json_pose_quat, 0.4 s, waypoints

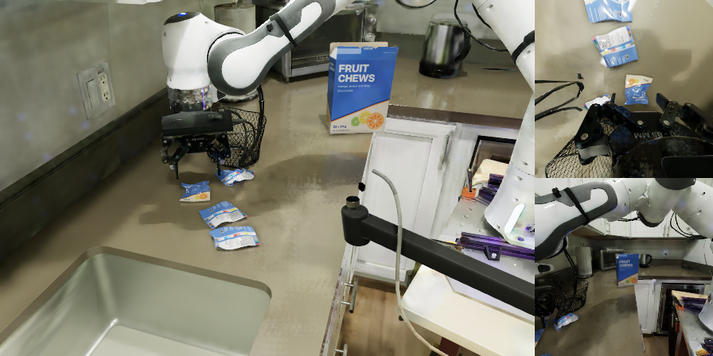R 618 347 48, -2 1 -100, 68 74 -1, 88. Camera 5 924 540, 50 -69 -52, -81 -59 0
{"arm": {"position": [0.618, 0.347, 0.048], "rotation": [0.010, -0.363, -0.932, 0.000], "gripper": 0.088}}

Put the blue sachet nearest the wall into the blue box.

{"arm": {"position": [0.624, 0.353, 0.006], "rotation": [0.001, -0.386, -0.922, -0.001]}}
